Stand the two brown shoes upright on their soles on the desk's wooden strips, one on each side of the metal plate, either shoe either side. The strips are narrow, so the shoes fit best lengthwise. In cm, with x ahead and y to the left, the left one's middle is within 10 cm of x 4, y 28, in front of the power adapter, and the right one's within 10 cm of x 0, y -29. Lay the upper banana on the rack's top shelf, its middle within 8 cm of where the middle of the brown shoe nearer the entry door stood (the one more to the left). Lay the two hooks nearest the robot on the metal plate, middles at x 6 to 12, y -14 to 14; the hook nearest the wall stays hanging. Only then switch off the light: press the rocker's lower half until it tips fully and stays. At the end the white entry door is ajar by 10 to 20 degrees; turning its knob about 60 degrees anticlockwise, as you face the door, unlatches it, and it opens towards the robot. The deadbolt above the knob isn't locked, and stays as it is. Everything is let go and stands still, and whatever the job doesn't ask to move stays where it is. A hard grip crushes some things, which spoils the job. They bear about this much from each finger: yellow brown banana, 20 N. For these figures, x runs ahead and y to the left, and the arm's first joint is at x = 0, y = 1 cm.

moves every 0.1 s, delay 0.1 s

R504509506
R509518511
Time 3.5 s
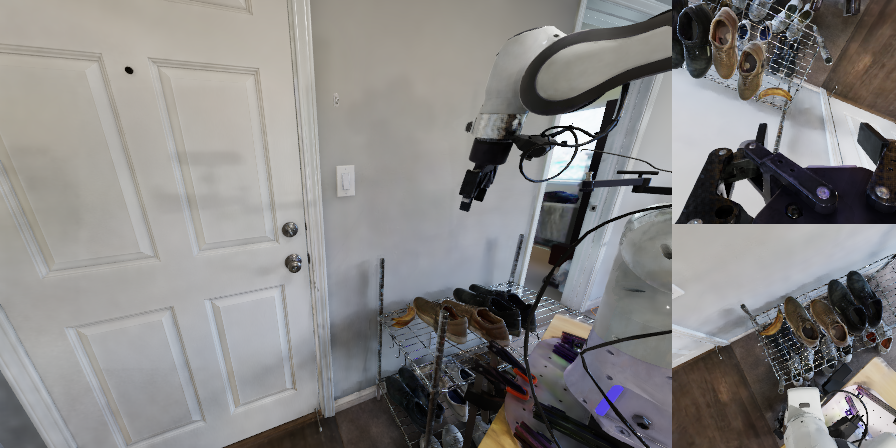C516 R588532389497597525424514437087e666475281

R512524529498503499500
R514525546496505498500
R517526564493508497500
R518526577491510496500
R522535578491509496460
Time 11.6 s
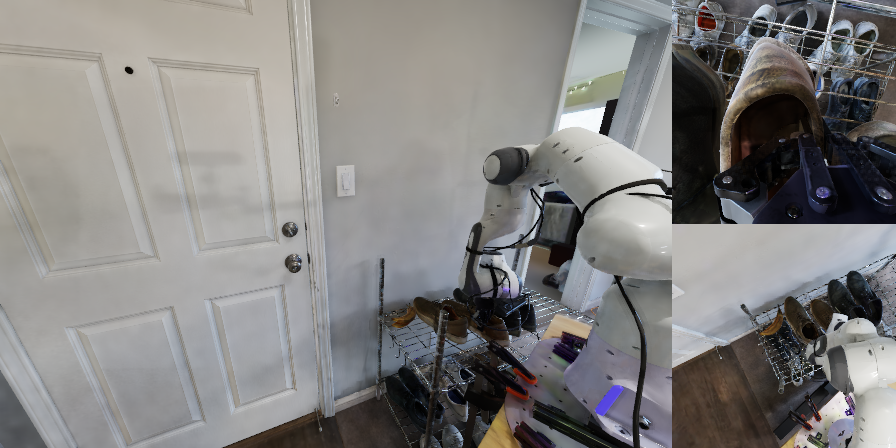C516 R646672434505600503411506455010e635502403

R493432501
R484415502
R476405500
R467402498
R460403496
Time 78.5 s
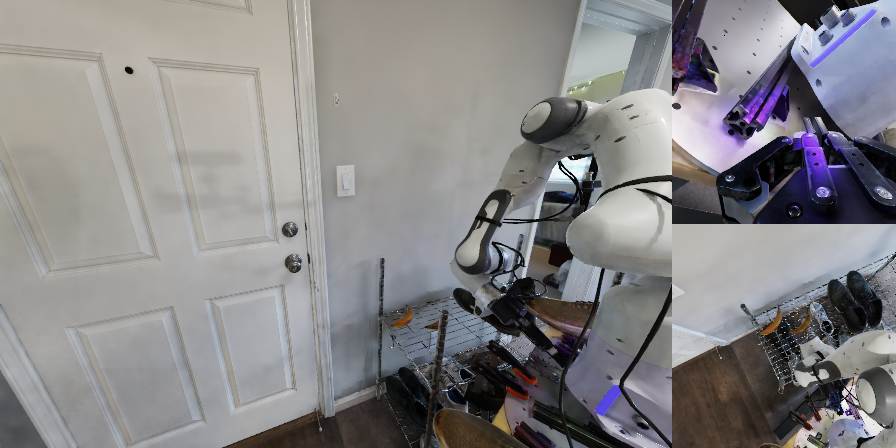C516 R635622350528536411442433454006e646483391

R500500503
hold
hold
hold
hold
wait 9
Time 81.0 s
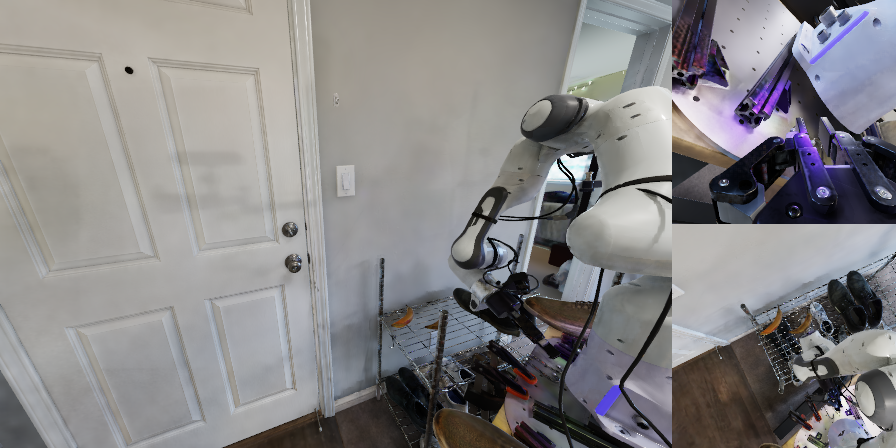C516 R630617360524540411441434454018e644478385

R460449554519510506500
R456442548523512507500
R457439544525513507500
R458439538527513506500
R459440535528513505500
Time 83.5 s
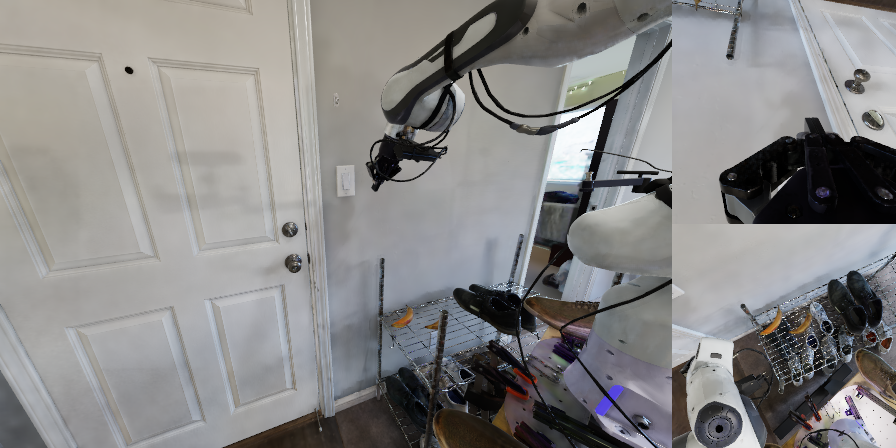C516 R527518431471583547410494456000e603465298

R459477565516514500500
R466492566512512500500e460507547
R479505561508509501500
R486509555505507502500
R491502540502504503500
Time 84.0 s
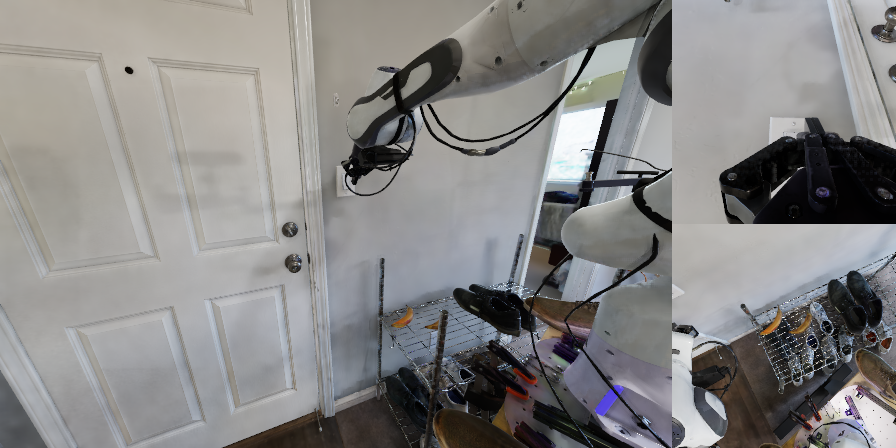C516 R515519448479576562406503465000e590469306

R494493528501503504500
R495486519501503504500
R495484515501502504500
R496485514501502504500
R498487514501503504500
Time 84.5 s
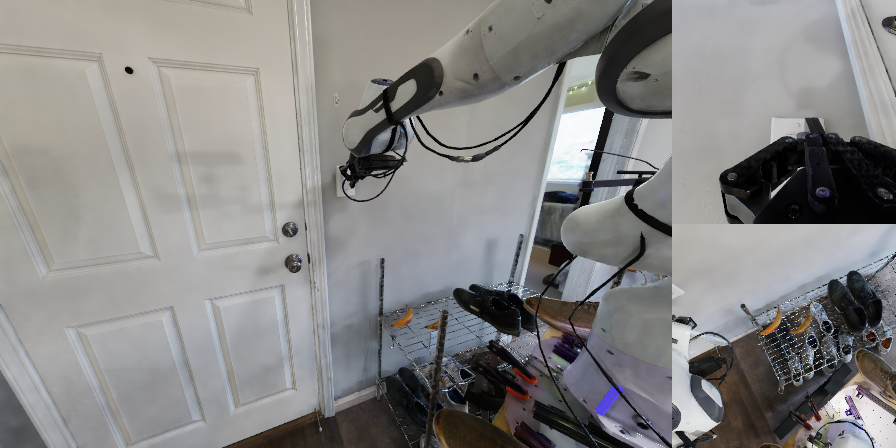C516 R513520452480576562406503466000e587469311

R499489513501502504500
R499492510501502503500
R499496505
hold
hold
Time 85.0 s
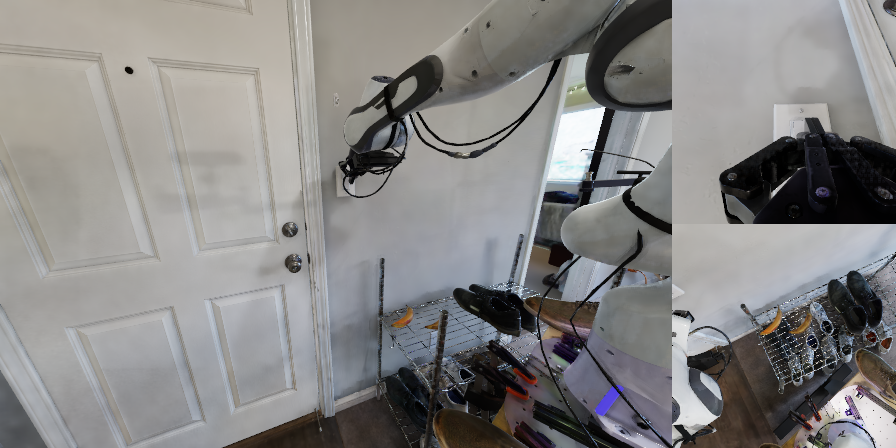C516 R513516456478574563405499468000e588468314

R500502498
R501501499
R502501500
R503500500
R503500500
R503500500
R503500500
R503500500
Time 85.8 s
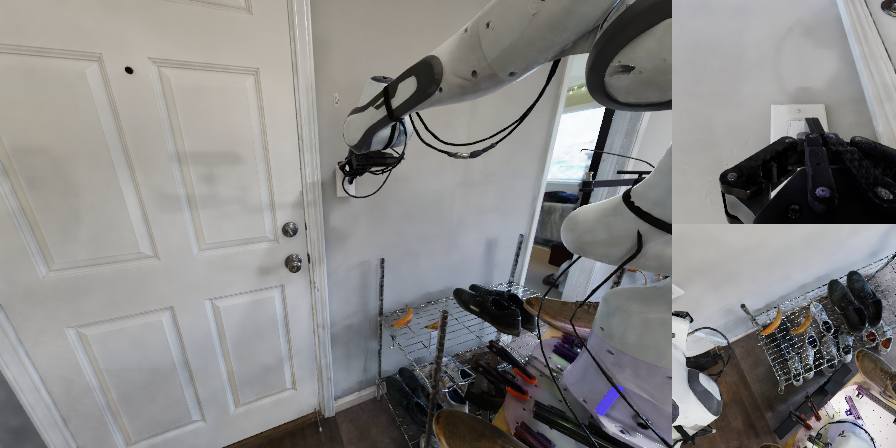C516 R512517455478574563405499468000e588468314

R503500500
R503500500
R502500500
hold
hold
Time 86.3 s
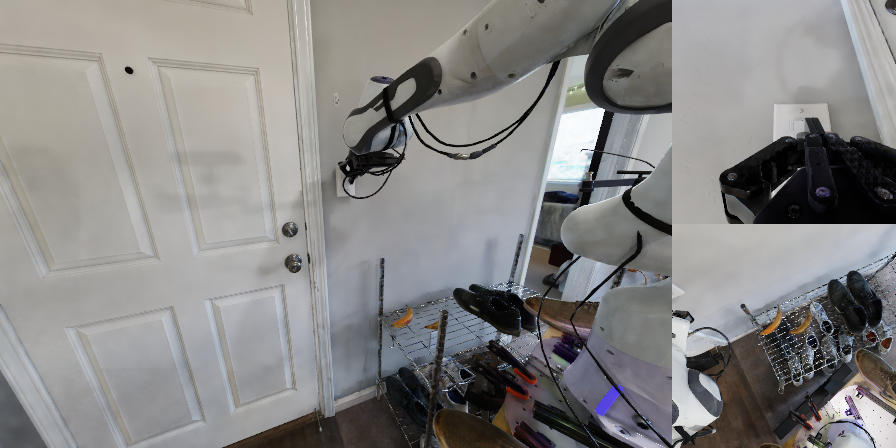C516 R513517456479574564405500469000e587468315

hold
R499501498
R497508506
R496515513
R493521522
R491524530
R489517529
R487507527
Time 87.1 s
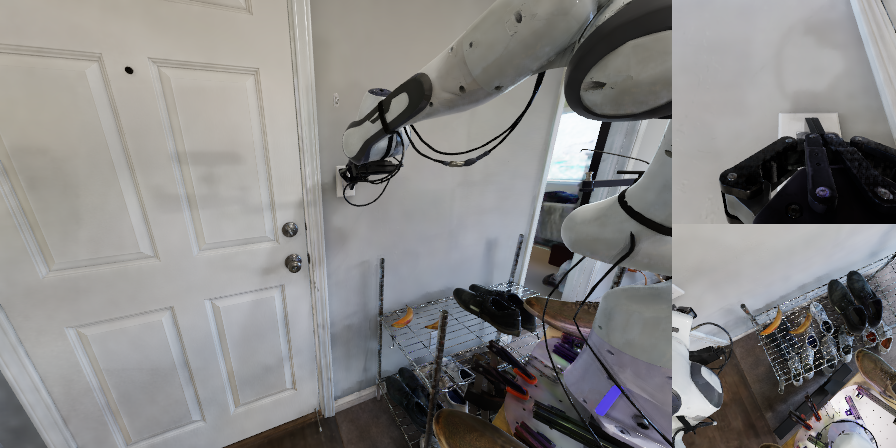C516 R514525462481574565405502470000e585469318

R484499522499498502500
R483495519499497502500
R484494513499497502500
R486493508499497502500
R488493505499497502500
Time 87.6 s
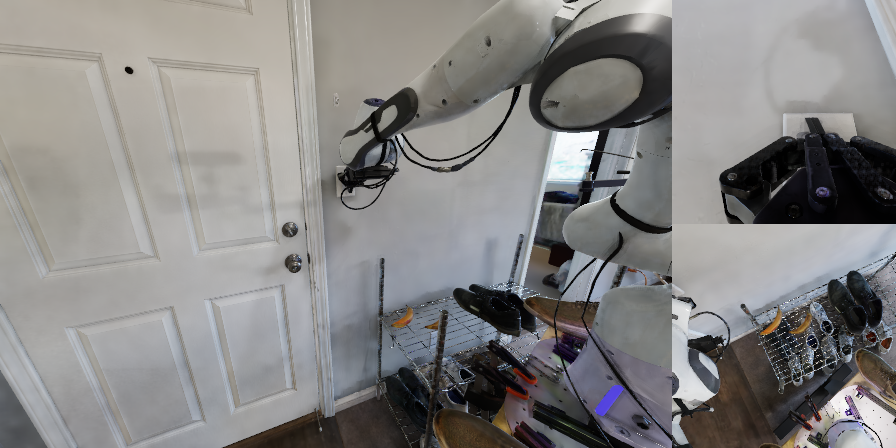C516 R513527467482574564404502471000e582471324

R488491504499497502500
R488491504499497502500
R488491504499497502500
R489491504500497501500
R489491504500497501500
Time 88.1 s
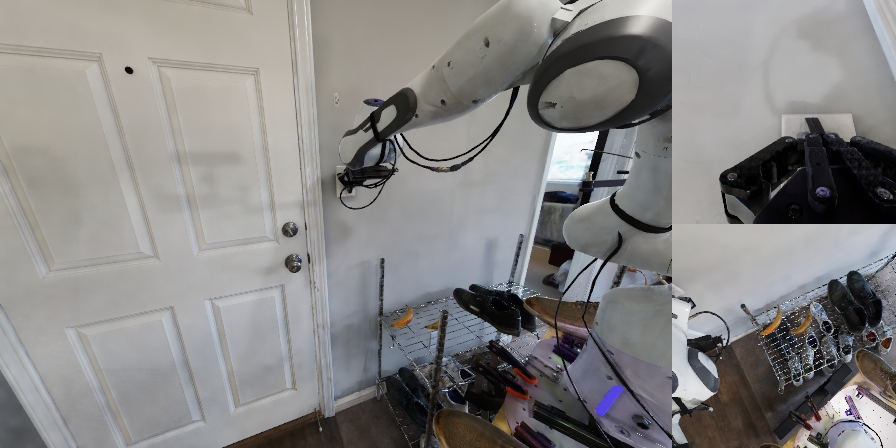C516 R512527467481575564404501471000e582471324

R490491504500497501500
R490491505500497501500
R494491497501497501500
R498491489501498502500
R494492478
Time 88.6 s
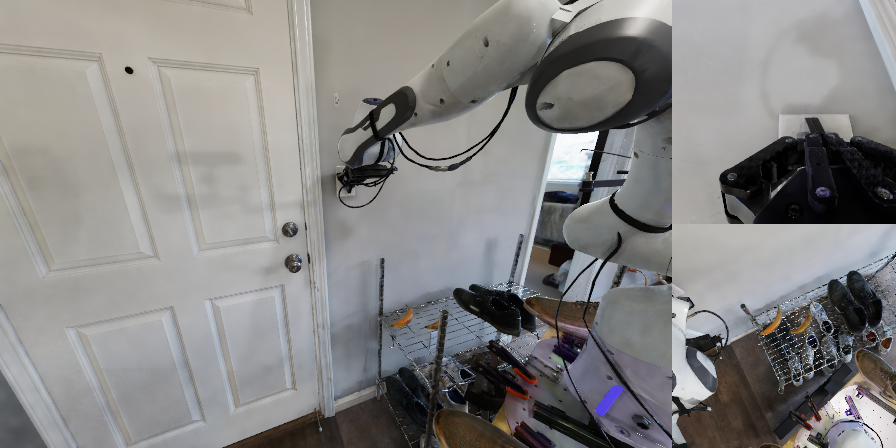C516 R511526466480575563405501469000e582471323

R491493467
R484508456503505499540
R479527449503512496540
R476549449507517491540
R476561453511521487540
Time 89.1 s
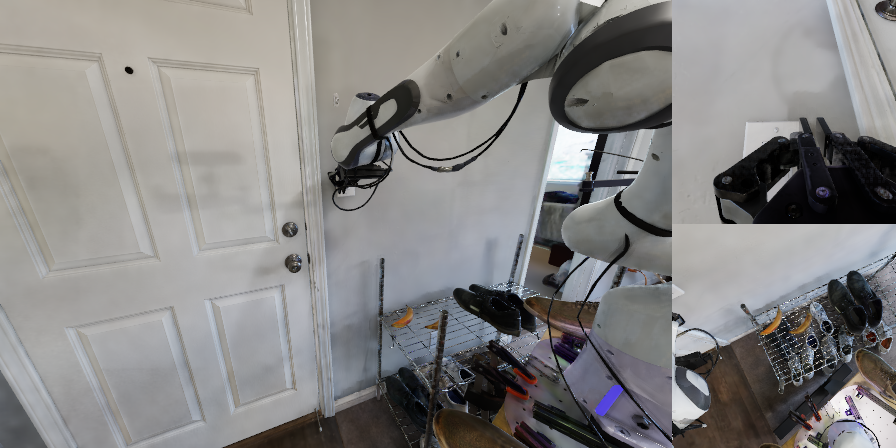C516 R501529452481575563404500471020e579477315

R477567460517519486540
R476567466521517486540
R475564470524511488540
R473559471527506490540
R470554471529500493532
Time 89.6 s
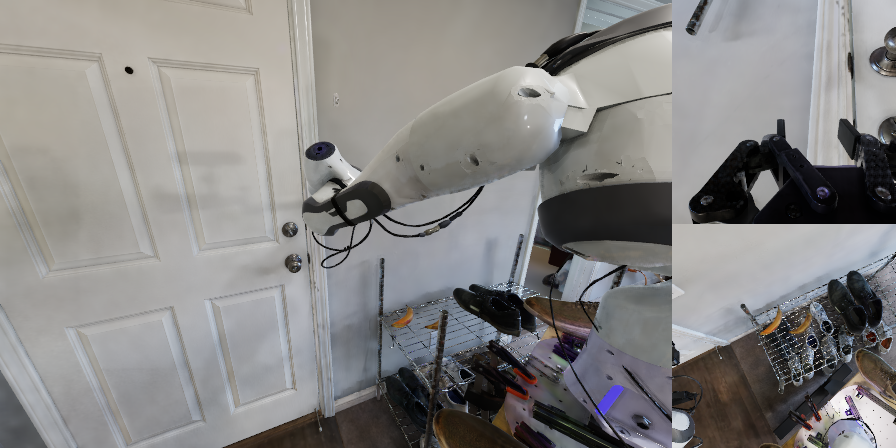C516 R488559436501565576403518486064e565504299

R466549470532494496523
R462545470535489500514
R460543469537484503505
R462533472535483504500
R465522475532483505500e519581484
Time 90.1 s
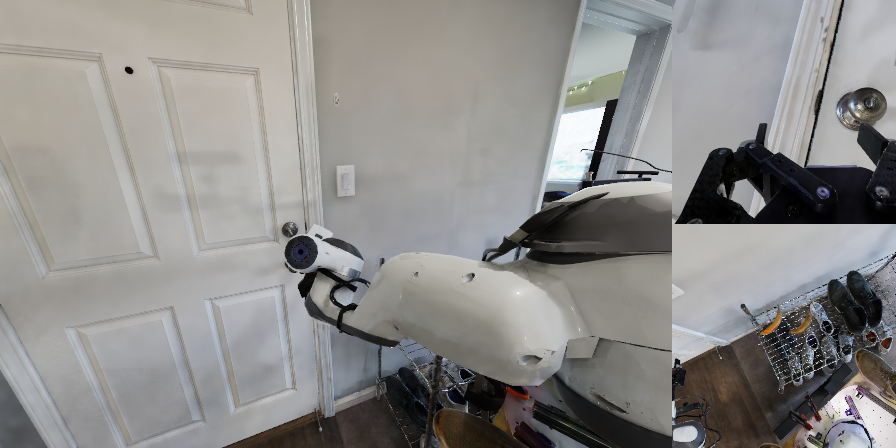C516 R476587426493538592405526482087e563537289

R468509479528484506500e514549492
R471502481523486506500
R473499485518487507500
R473498487516487507500
R473498496513488506500
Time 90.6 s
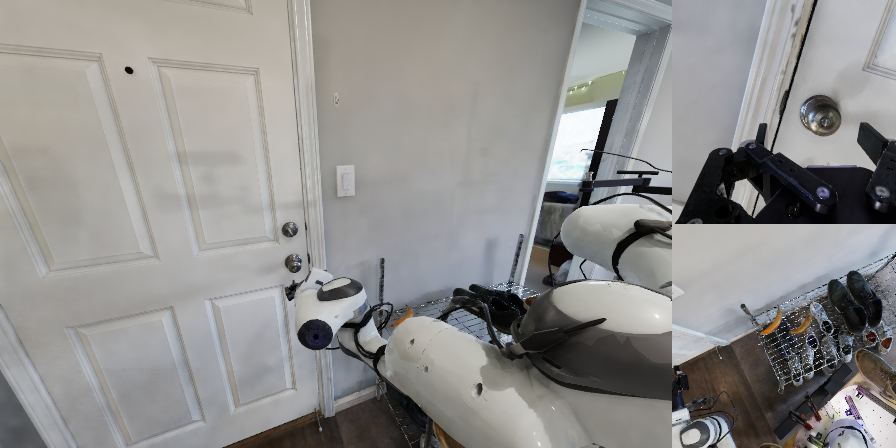C516 R468597421477511597407528475087e565554289

R474499505511490505500
R476495516508492504500
R477492523506495503500
R482487517505496503500
R485483507505497502500
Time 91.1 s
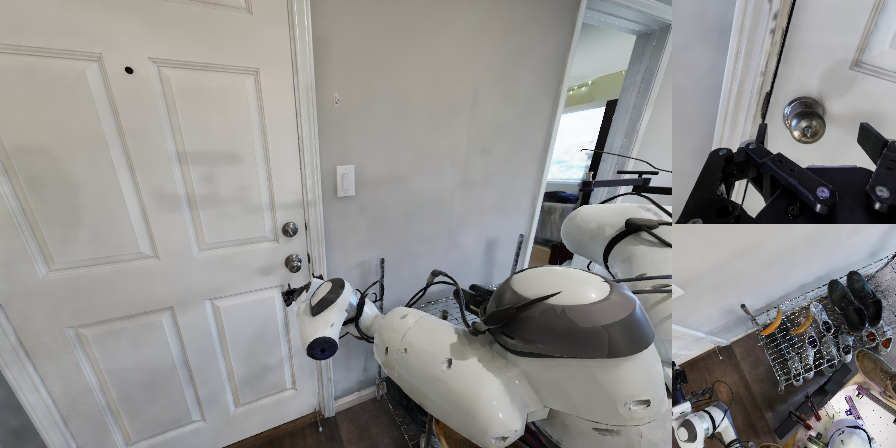C516 R463602428470505595408526470087e562554295

R487480497505497502500
R488479491506497501500
R490478490506497501500
R491477491506497501500
R495479492505498501500
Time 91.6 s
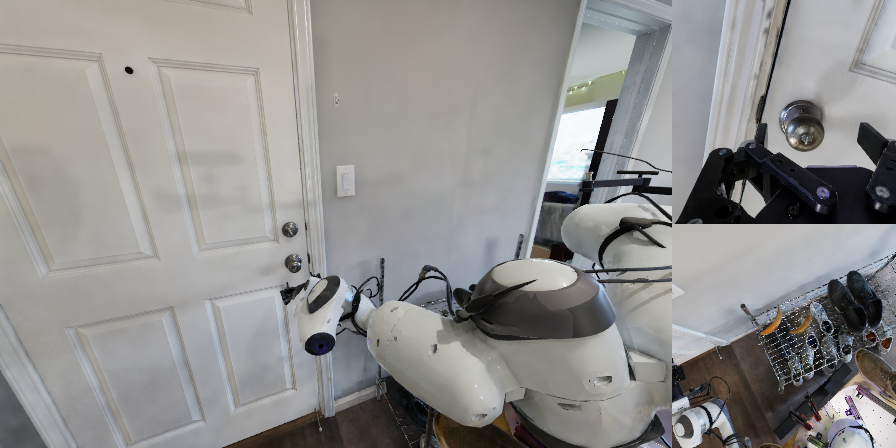C516 R460600429469504595409526469087e560554299

R498486494504499501500
R502493497
R505499499
R506501502
R506502503
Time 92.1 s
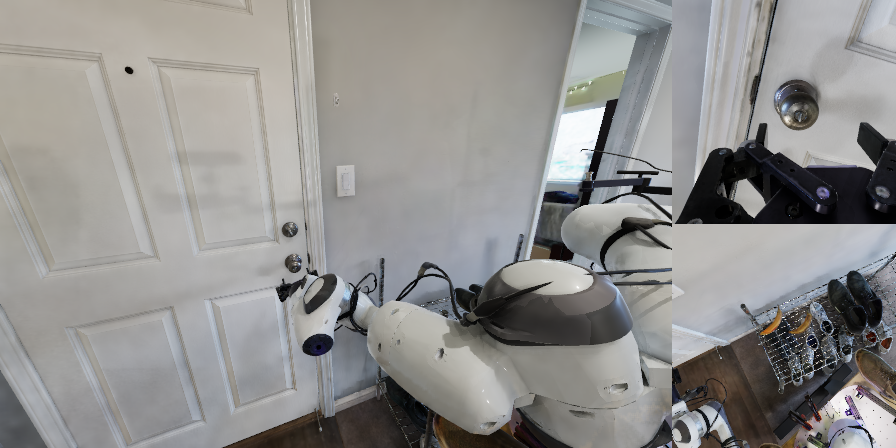C516 R458596427467500595409525469087e561553297

R504503502
R502504501
R501504500
R500504500
R501504501
R501504501
R501504501
R501504501
R501504501
R501504501
R501504501
R501504501
R501504501
R498503510
R496503520
R492502531
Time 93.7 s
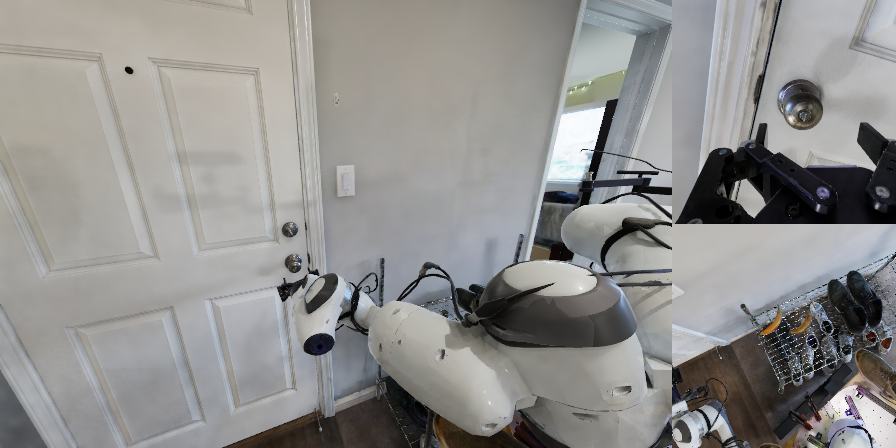C516 R460596428468500595408525469087e560553299

R487501540e484493542
R483501540e484490545
R481499537
R479495528
R476490521499499503500
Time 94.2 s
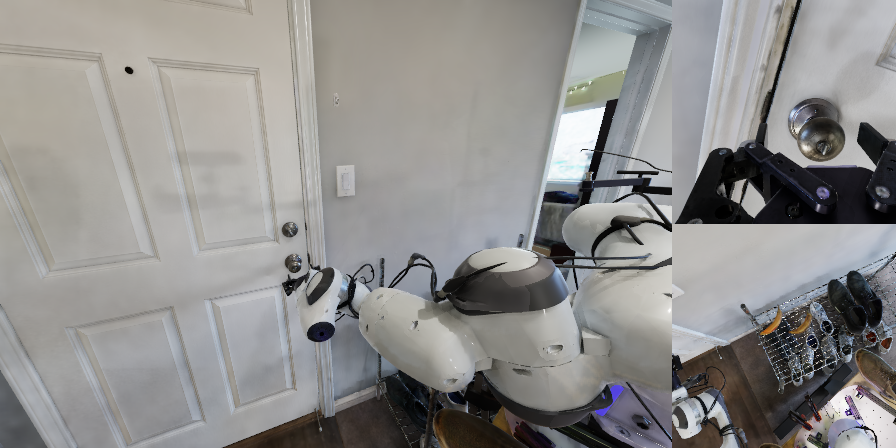C516 R460600442469500595409529470087e557553308

R477487511499499503500e491483524
R480485505500499503500e493482517
R483482501500500504500
R481474498500500507500
R479467496500500508460
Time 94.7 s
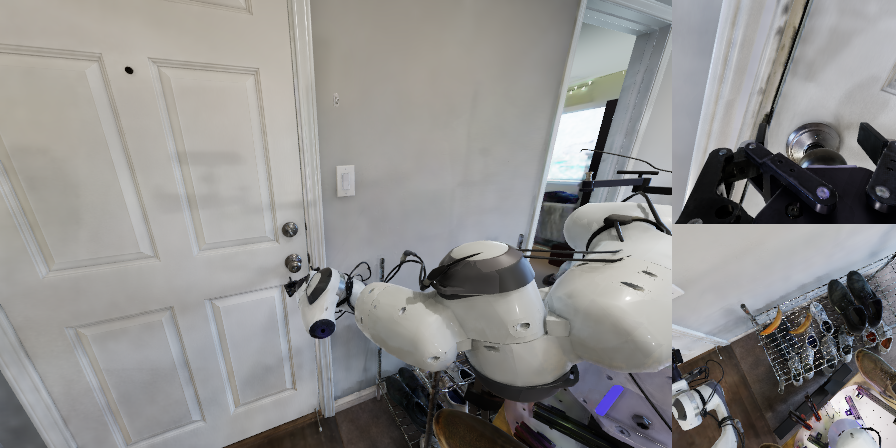C516 R459605446468502595411533469087e556554314

R478465496499500508460
R480466497499500508460
R483469498498500506460
R488474499498501505460
R493483500498501503460
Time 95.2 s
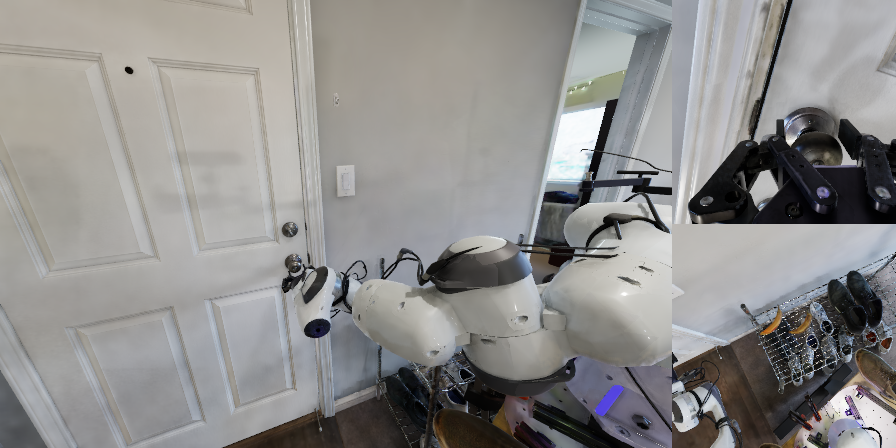C516 R455600445467500594409528468051e555552315

R500500500500500500500
hold
hold
R500500500500500500514
R500500500500500500517
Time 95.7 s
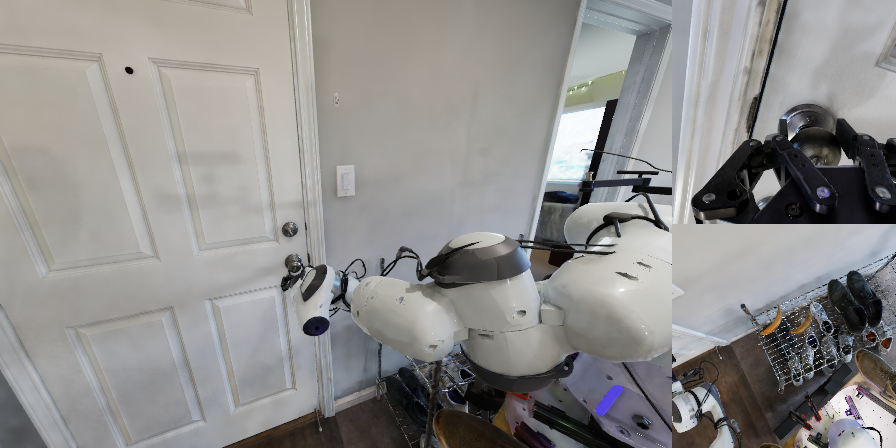C516 R455600445467500594409528468051e555551316

R500500500500500500517
R500500499500500500512
hold
hold
hold
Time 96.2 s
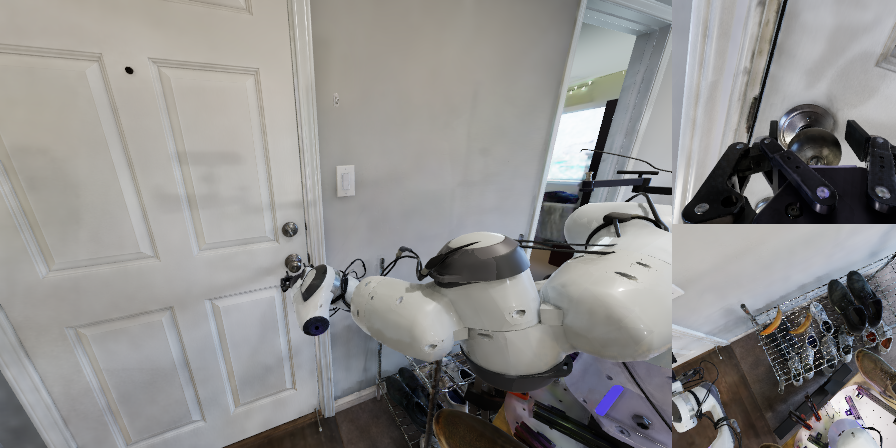C516 R455600445467500594409528468068e555551316

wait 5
R499492499500501501500
R497485498499501503500
R497485498
R498488498e498486499
R501494499e498489499
R503498500
R504502500
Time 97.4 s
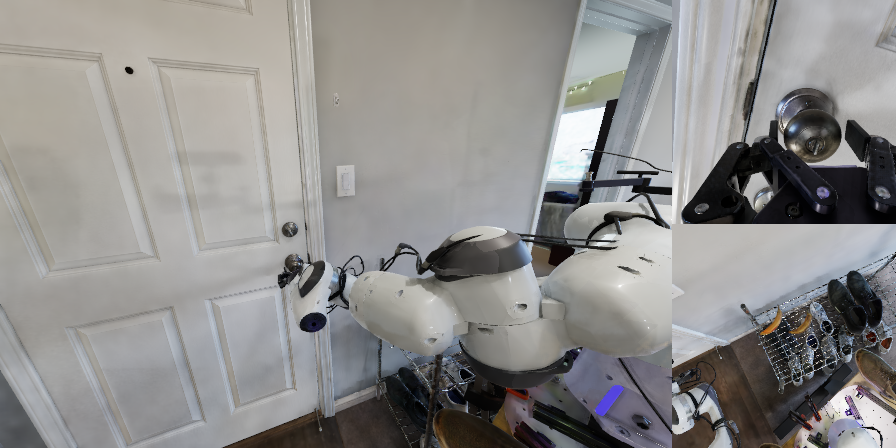C516 R453595444467499594409526468068e555549315

R504503500
R504502501
R503501501
R502499501
hold
